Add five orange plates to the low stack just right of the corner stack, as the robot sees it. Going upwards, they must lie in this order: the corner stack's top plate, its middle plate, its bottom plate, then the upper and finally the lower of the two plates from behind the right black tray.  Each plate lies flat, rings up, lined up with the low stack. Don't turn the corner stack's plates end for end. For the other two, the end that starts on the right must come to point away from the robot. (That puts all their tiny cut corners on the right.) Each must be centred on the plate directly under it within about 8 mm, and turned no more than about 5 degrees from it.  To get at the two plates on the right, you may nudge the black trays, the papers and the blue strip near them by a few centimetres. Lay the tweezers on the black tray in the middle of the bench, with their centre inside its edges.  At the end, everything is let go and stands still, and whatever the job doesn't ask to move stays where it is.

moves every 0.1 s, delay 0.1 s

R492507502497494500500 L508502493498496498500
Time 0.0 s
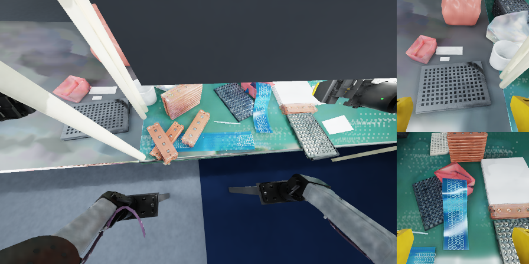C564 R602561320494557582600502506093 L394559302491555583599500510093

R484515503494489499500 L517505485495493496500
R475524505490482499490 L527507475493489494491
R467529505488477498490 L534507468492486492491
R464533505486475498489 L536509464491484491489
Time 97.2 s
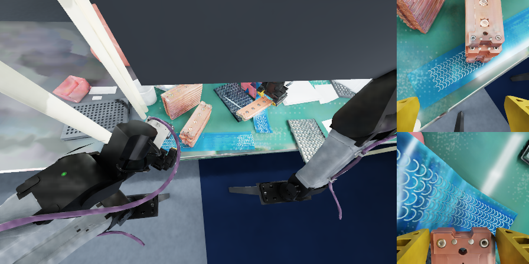C564 R589611349531595510559489420060 L476602286528579555589501454081

R453453496514494502490
R453454498514494503490
R452454500514493503490
R451455501514493504490
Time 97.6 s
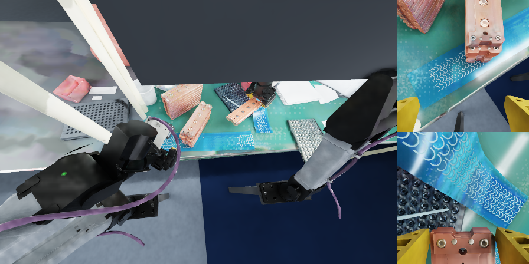C564 R577610346531594512565489425060 L476602286528579555589501454081

R451458501513493504490
R451464500511493504490
R451468499510493504490
R451469499510493504490
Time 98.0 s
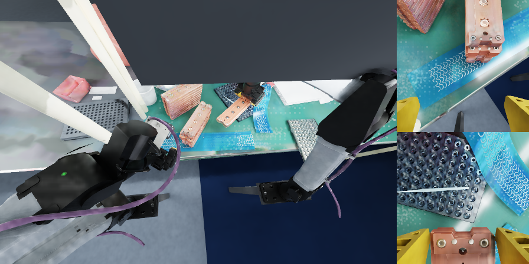C564 R562607346528594519572493431060 L476602286528579555589501454081

R450467498511493505490
R449466499511493506490
R449465499511493507490
R449466498510493507490
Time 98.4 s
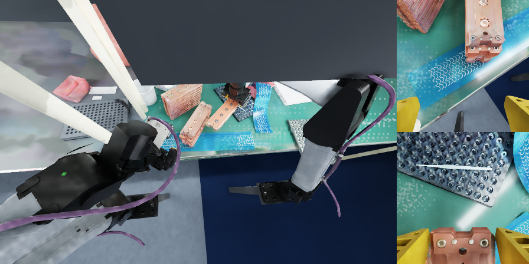C564 R548609344525594522578494438060 L476602286528579555589501454081

R449466497510493507490
R449466496509492507490
R463465497509495507490
R466465497508495507490
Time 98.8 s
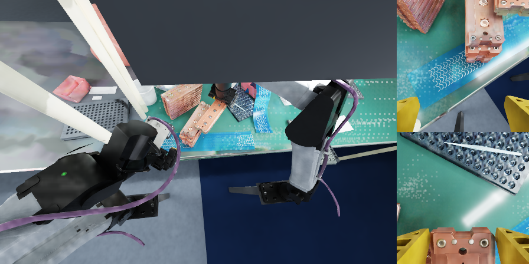C564 R534609344522594526583496445060 L476602286528579555589501454081

R468465496508496507490
R465466497508495508490
R471466495508496508490
R473467494507497508490
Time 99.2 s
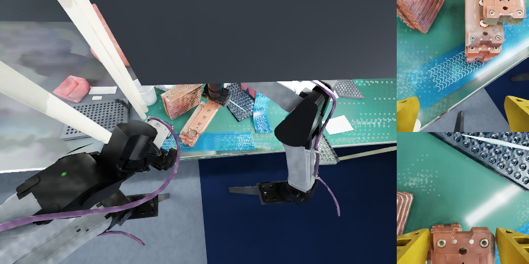C564 R526609344520594529586497449060 L476602286528579555589501454081

R474468495506497508490
R473469496506497508490
R474470495506497508490
R476470494506497508490
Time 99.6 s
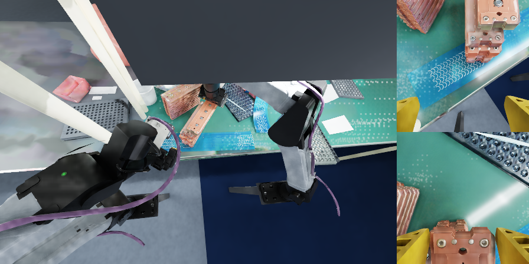C564 R522609343520593530587497451060 L476602286528579555589501454081

R476472494506498508490
R476475494505498508490
R476478494505498508490
R477479494505498508490
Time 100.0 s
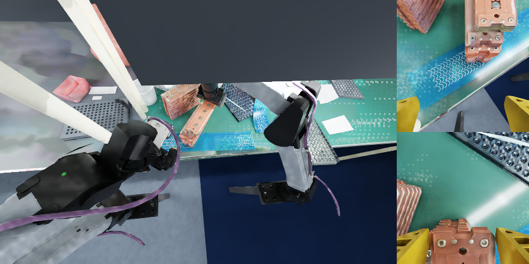C564 R521609344521593530588496452060 L476602286528579555589501454081

R477478494505498508490
R477478494505498509490
R477479494505498509490
R477479494505498509490
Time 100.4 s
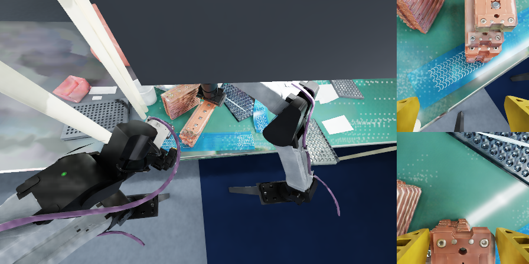C564 R521609344521593530588496452060 L476602286528579555589501454081

R477479494505498509490
R478479494505498509490
R482480496504499508490
R491481500503500507490
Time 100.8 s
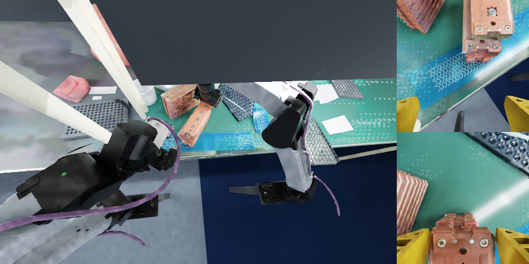C564 R516609341518593532589499454060 L476602286528579555589501454081

R502483507503502504490
R508488507502502501490
R509490507502502500490
R509492505
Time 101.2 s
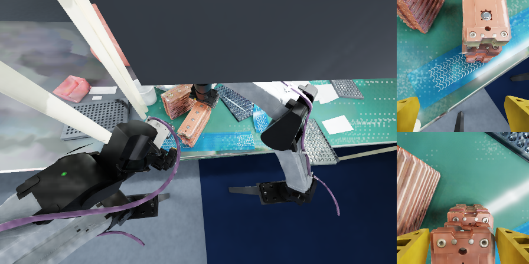C564 R512606340513593533589504455060 L476602286528579555589501454081

R508493503
R505494500
R503494498
R503494498
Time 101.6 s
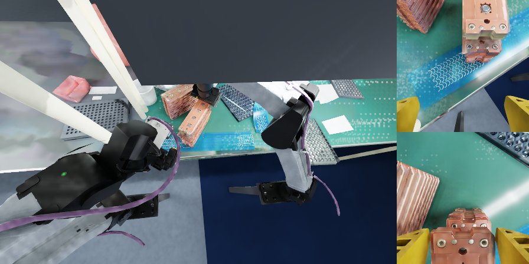C564 R514606342513593533589504454060 L476602286528579555589501454081

R503494498
R503495498
R502498499
R501501499
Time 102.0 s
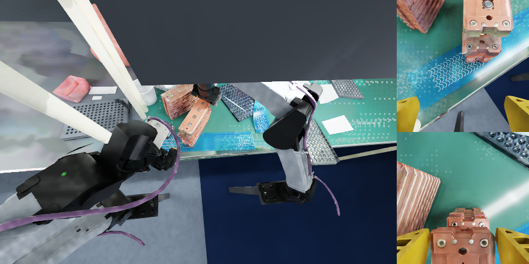C564 R514604342512593534588505454060 L476602286528579555589501454081

R501503499
R500504500
R500504500
R500504500
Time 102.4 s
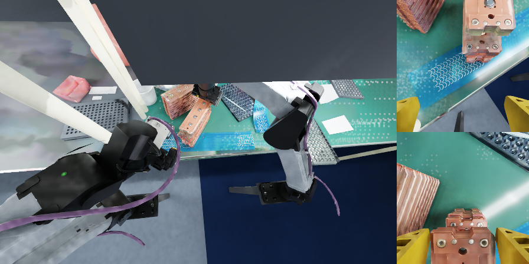C564 R515604342513593535588505454060 L476602286528579555589501454081

R499504500
R500504500
R500503500
R500503500
R499503500
R499503500
R501494499501499502490
R503485498501499503490
R510478495502499504490
R513469493504498506490
R522471489503499505490
